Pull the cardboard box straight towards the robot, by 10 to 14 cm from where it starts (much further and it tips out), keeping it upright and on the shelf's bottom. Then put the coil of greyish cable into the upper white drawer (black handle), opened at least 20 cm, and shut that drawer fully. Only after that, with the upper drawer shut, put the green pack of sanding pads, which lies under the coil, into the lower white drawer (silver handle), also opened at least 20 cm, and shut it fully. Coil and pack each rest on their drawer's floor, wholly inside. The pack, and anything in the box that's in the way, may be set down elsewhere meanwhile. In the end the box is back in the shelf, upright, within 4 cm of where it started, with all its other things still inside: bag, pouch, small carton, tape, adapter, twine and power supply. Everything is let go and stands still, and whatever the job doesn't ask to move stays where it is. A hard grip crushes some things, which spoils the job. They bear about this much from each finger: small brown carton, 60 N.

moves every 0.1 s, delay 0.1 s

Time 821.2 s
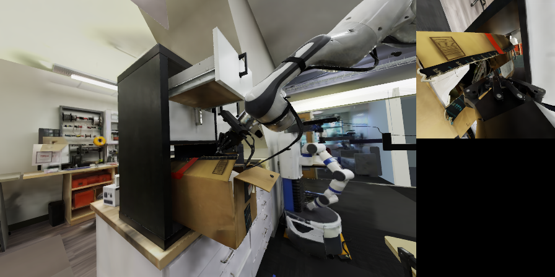C498 R508516400435567537463430561000e631432316

R487517507505501495500
R481521511506501494500
R482517509505501496500
R474517514507501494500
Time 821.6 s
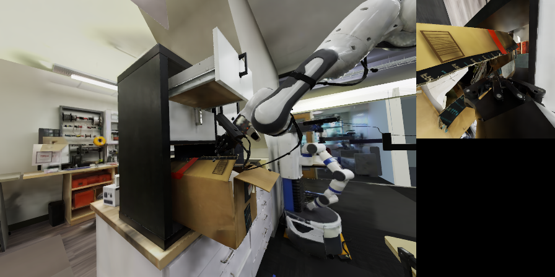C498 R505520402439569540458429557000e627434318

R469517518509501493500
R465520522511501491500
R468522522509501490500
R473523522507500489500
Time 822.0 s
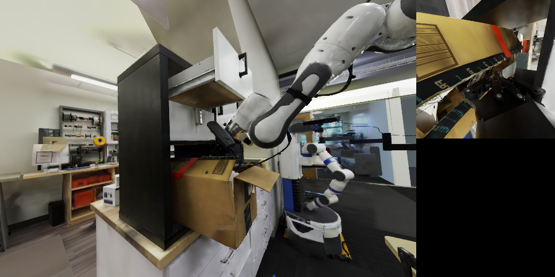C498 R499525405444569546454428552000e618438318

R479522522506501489500
R485521523505501490500
R489519522505501490500
R491518520504501491500
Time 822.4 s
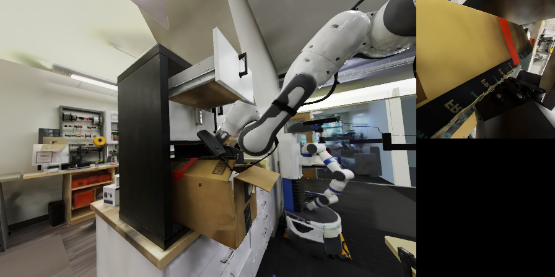C498 R493531409451572550446430548000e609443318

R495513517504501492500
R498508516505501493500
R501501513505501495500
R504497510504501497500
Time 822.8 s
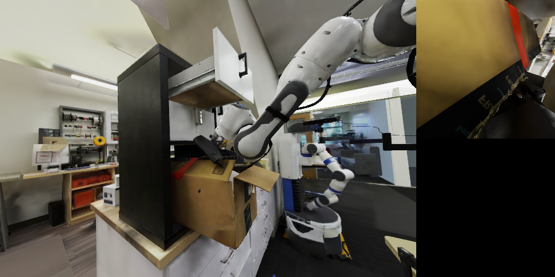C498 R492535413456573552442432545000e604446318

R505491507504501500500
R507486505503501502500
R512482502502501504500
R517480498501501505500
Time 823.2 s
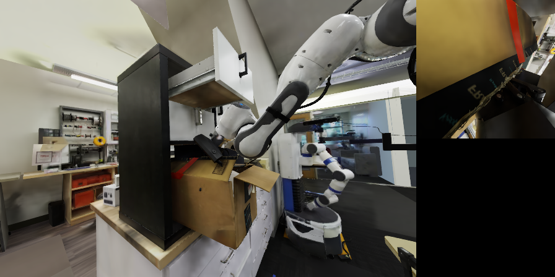C498 R493531415456570556442430542000e604446316

R527478495500502505500
R535477493499502505500
R545478492498503504500
R552480492497503503500
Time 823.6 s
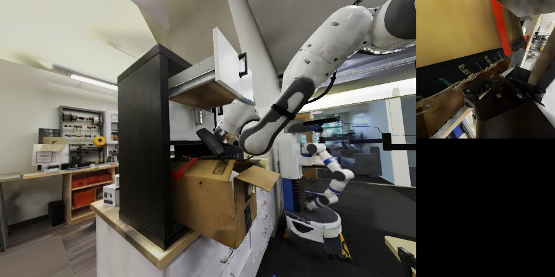C498 R495523416452565559446425539000e607443313

R558484494496503502500
R561488495495503501500
R562493501494502501500
R561497507493502501500
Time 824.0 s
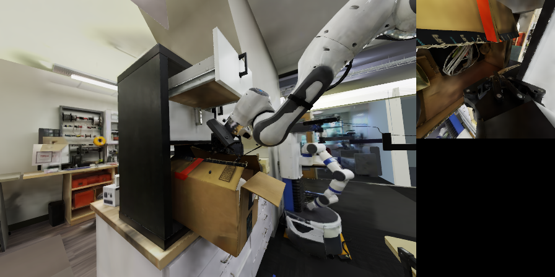C498 R506514416452562562450423539000e616437310

R553505513493502501500
R546510518493503501500
R537514515494502500500
R526520514493502501500
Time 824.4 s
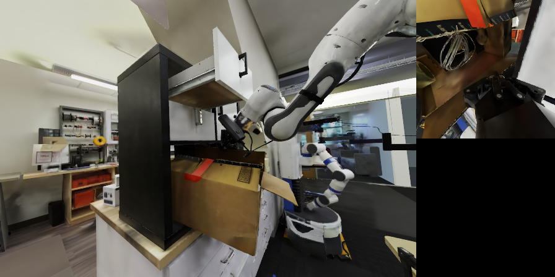C498 R517511420451562561453422542001e625434312

R520523515493503501500
R520525517493504501500
R518526516493504500500
R517526515494505499500
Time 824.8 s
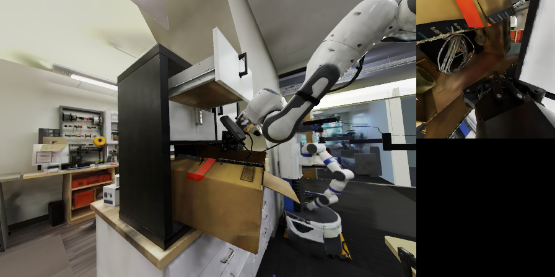C498 R517512422449562559457422545001e625434315

R516526514494505499500
R515526514495505498500
R513527514495504498500
R512527515496504498500
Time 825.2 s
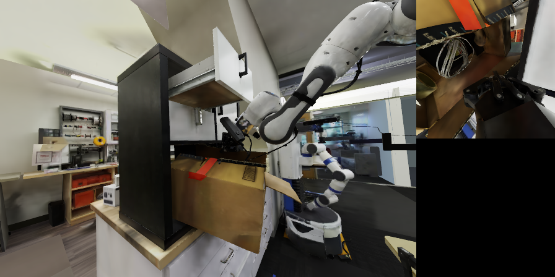C498 R517514423448563557460422549001e624435317

R512527516496504498500
R513524516497504497500
R513522516498504496500
R514521516499504496500
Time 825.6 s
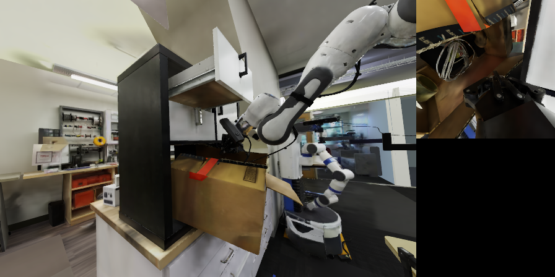C498 R516516423447564556461423551001e624435319

R514519516499504496500
R514519516499504496500
R514518516499504497500
R514518516499504497500
R514518516499504497500
R514518516499504497500
R514518516499504497500
R514518516499504497500
R514518516499504497500
R514518516499504497500
R500500500500500500500
hold
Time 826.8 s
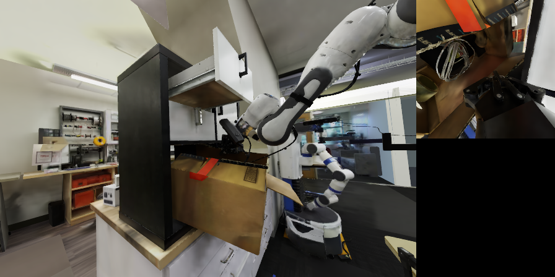C498 R516517423447564556461423551001e624435319

hold
R503500503
R506501507
R508501509
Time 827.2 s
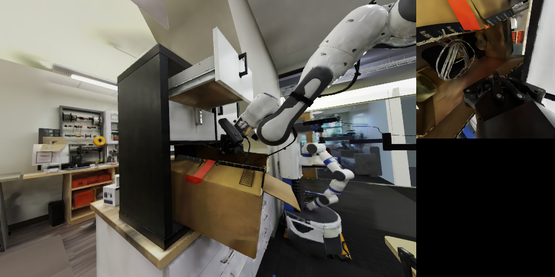C498 R514517421446564555461423550001e624435318

R508501509
R508501508
R508501508
R507499506
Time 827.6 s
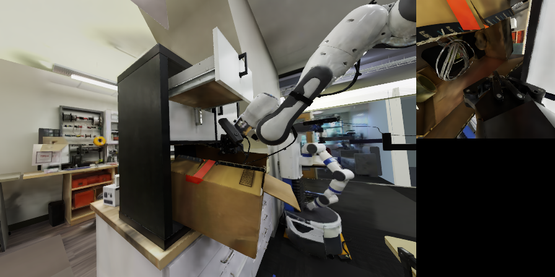C498 R514516421446564555461423551001e623435318

R506497504
R505495501
R504494499
R504494499
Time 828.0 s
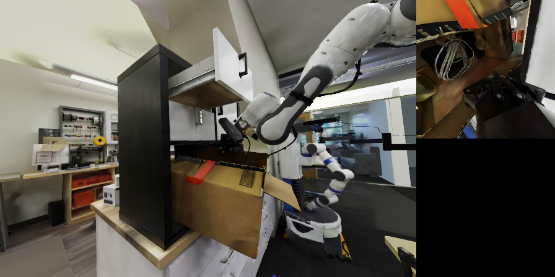C498 R514516421447563556461423550001e623435317

R503496499
R502497499
R502497499
R502497499
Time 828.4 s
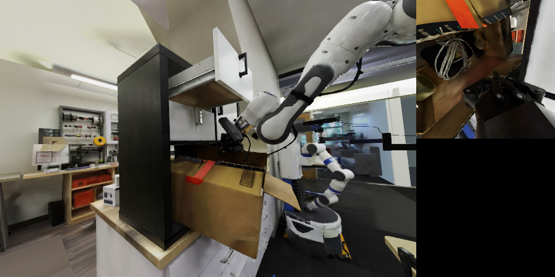C498 R515515421447563556460423550001e623435317

R502497499
R502497499
R502497499
R502497499
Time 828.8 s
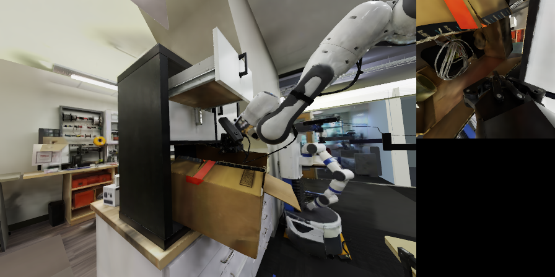C498 R515515421447563556461423551001e624435317

R502497499
R502497499
R502497499
R501498499
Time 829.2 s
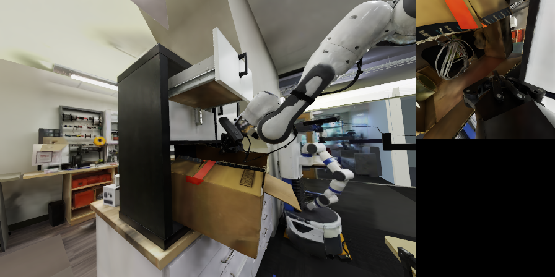C498 R515515421447564556461423551001e624435317

R501498500
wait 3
R499499498
R498499496
R497499494
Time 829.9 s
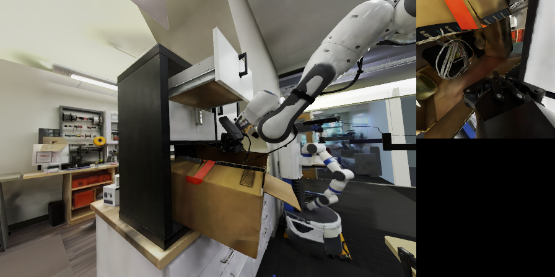C498 R515515421448564556461423551000e624435317

R496500492
R496501492
R496502493
R496503493
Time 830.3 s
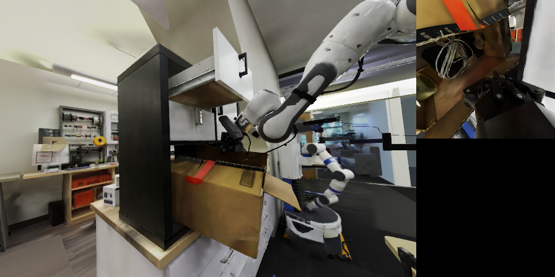C498 R515514420448564557462423551000e625434316

R496503493
R496503493
R496504493
R496504493
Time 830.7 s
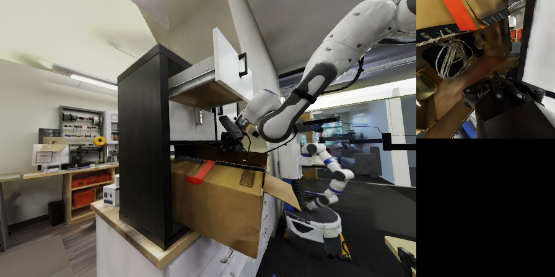C498 R515514420448563557462423551000e625434316

R496504494
R497503494
R497502496
R498501498
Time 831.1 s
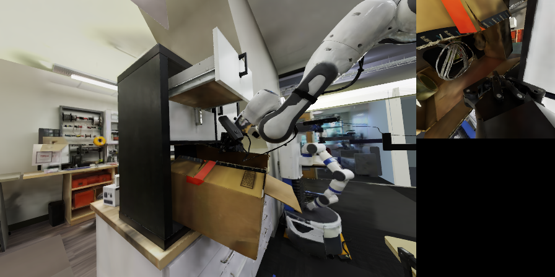C498 R515514419447564556461423551000e624434315

hold
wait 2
R499500503501500501500
R499499505
R499499508502500503500
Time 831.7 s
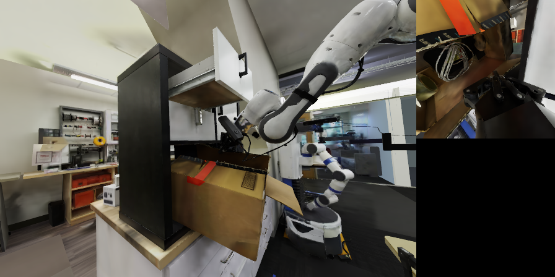C498 R514514419447564556461423551000e624434315

R498498511502500503500
R497498513503500504500
R495499516504501504500
R494499518504501504500
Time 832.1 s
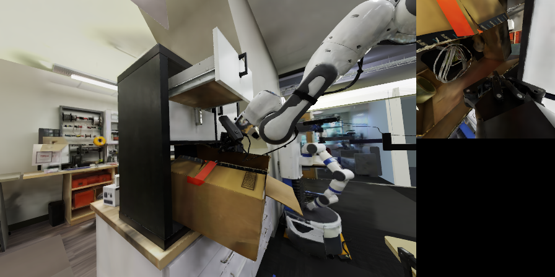C498 R514514419445562556463422550000e624435316

R492500520505501504500
R491501522505502504500
R490502524505502504500
R491503524505503503500
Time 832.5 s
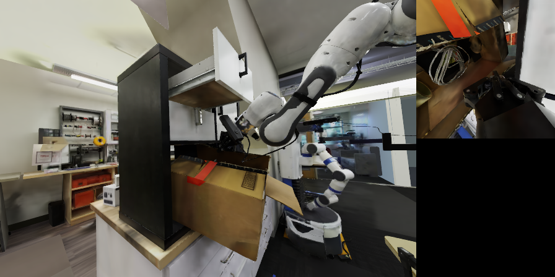C498 R512512419442558557466419548000e624435317

R490503525504503503500
R489502526504503503500
R489502526504504503500
R491503525504504502500
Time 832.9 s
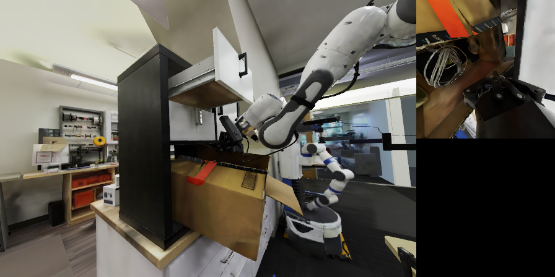C498 R511512420440556557467417546000e622436318

R492503524503504502500
R494503523503504501500
R495503522503504501500
R495503522503504501500
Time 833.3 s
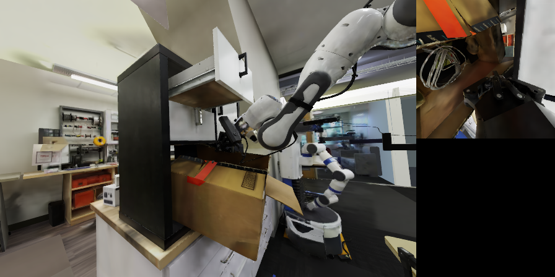C498 R510512421439554558468417545000e621436318

R496503521503503500500
R497504518503502499500
R500505513
R502505508
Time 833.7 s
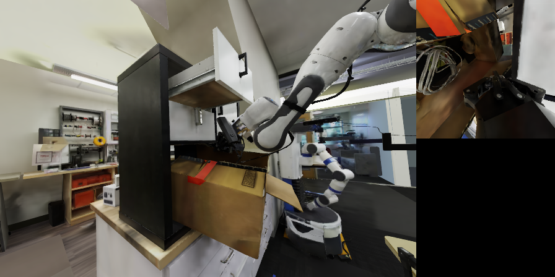C498 R508512425440552560471415545000e617438319

R504505503
R505504501
R506503501
R505503500
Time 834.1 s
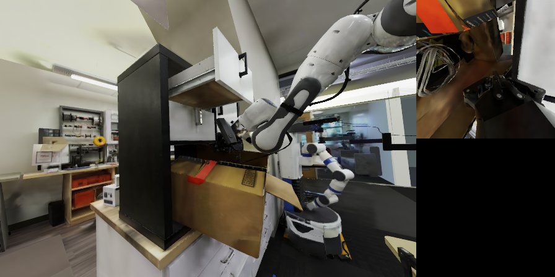C498 R507512426440552561471415544000e615439319

R505503500
R505503500
R505503500
R505503500
R505503500
R505503500
R505503500
R505507502
R505511504
R505515505
R505518507
R504518507
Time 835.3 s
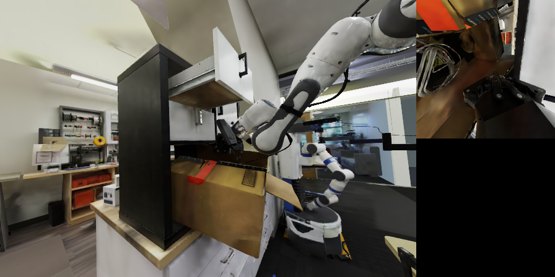C498 R508514427440552561471415544000e615440320

R503517507
R501519506
R499521505498500497500
R497522504498500497500
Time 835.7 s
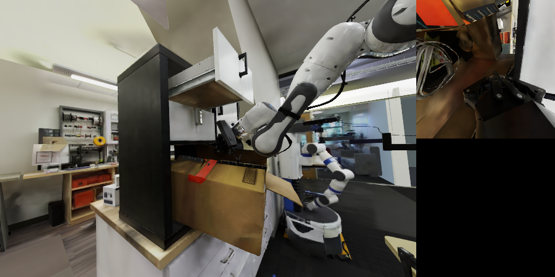C498 R508514430439550562473414543000e614441322

R495522503498500497500
R493520503498500496500
R492515503498500497500
R489509503498499497500
